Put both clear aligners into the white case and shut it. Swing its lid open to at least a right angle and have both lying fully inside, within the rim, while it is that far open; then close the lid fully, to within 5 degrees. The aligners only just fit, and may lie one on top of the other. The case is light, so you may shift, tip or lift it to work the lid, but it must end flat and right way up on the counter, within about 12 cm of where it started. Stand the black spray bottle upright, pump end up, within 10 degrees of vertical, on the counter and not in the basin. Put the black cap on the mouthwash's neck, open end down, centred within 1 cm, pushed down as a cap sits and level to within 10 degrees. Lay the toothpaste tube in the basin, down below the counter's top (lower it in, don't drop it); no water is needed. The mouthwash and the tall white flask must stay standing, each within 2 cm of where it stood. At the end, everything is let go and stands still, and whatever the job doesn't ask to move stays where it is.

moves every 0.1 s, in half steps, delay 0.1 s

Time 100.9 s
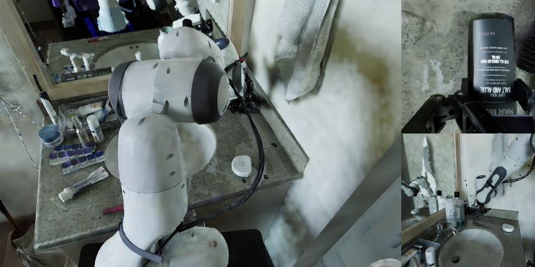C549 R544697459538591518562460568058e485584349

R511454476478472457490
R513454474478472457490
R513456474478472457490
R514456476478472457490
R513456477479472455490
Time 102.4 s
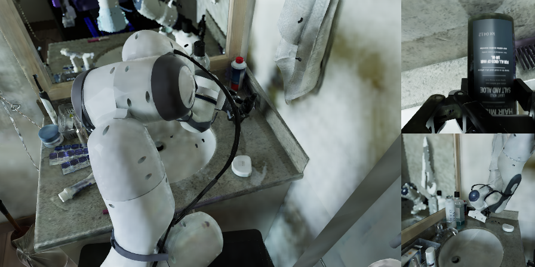C549 R545693450580554525481483597058e470583347

R516480500484468452490
R513480503488472457490
R512482504490476464490
R512482504495484473490
R513482506501490483490
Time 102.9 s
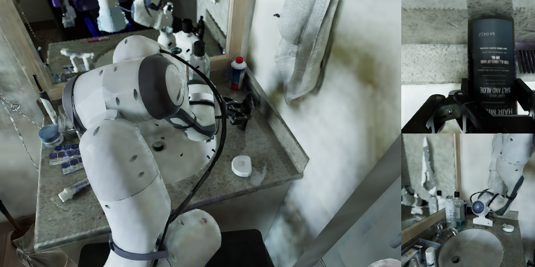C549 R545693449585541534463500593058e466585347

R513482506503496487490
R513482506505496491490
R513482506505498491490
R513482506505498491490
R509482507503498492490
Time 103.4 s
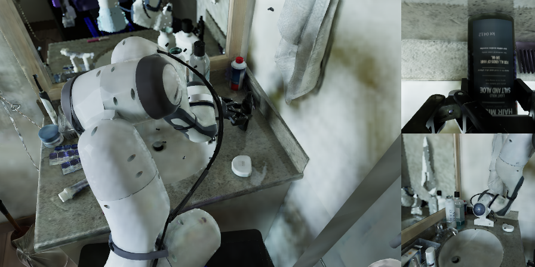C549 R547693448585539535462501592058e465585348

R504482508505498494490
R500484510
R499488507
R499492504
R500496503
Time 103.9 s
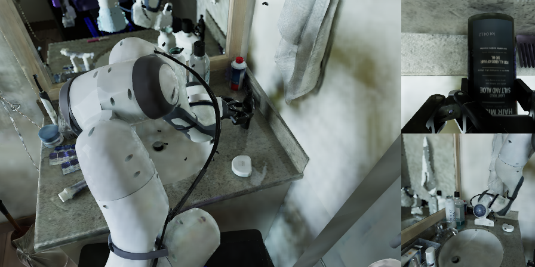C549 R547691449586536536461500592058e464586348

R500496503
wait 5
R501506498
R501510498
R501514498
R501516498
R501520498
R501522498
R500524500
